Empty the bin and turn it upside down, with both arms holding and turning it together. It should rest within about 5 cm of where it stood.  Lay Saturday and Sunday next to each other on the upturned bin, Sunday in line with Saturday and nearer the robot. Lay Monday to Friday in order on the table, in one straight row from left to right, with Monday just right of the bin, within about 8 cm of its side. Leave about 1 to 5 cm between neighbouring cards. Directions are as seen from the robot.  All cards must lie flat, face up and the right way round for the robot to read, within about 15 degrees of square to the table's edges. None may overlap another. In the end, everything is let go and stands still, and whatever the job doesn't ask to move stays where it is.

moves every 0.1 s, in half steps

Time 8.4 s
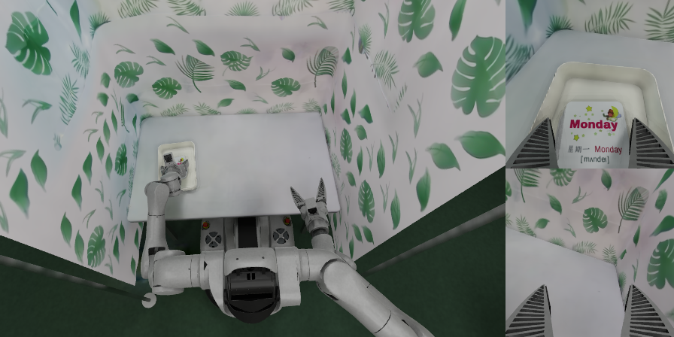C562 R558785385492531595594471518119e602738234 L402831434479575563596502529115e401781302

L504512500500500500484e485490496
L502506500500500500484
L502504498500500500478
L504504498500500500489
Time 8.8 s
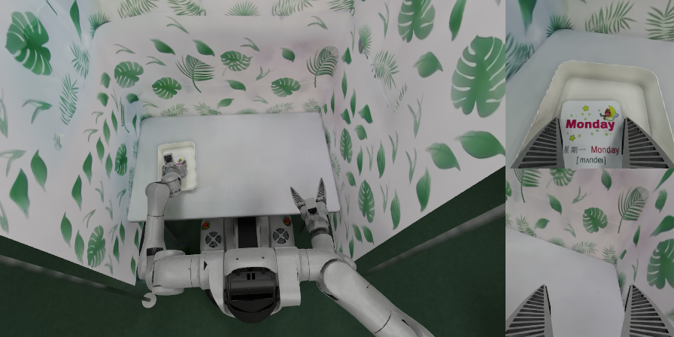C562 R558785385492531595594471518119e602738234 L401832434479575563595502530093e399780302

L506504497500502500494
L506504497498502500495
L504504498498500500495
L504502500500500500505
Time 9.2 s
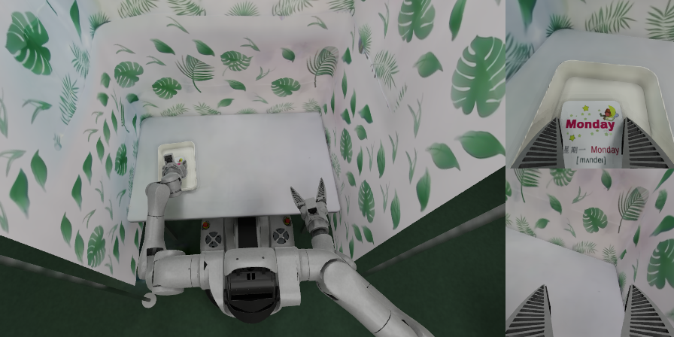C562 R558785385492531595594471518119e602738234 L402832434479575563595502530092e399780302

L504502500
hold
hold
hold
L500486500
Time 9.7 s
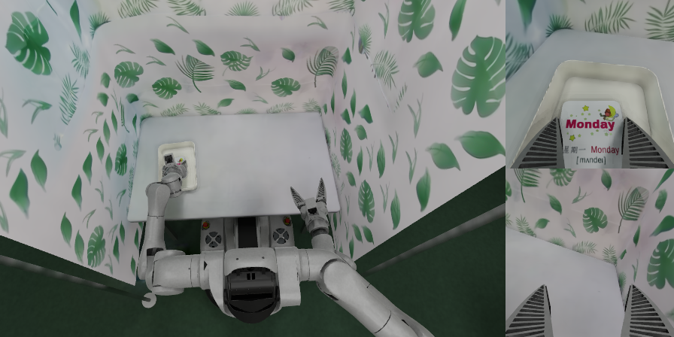C562 R558785385492531595594471518119e602738234 L402832434479575563596502529092e399780302

L500472500
L496474500
L495482505
L494490503
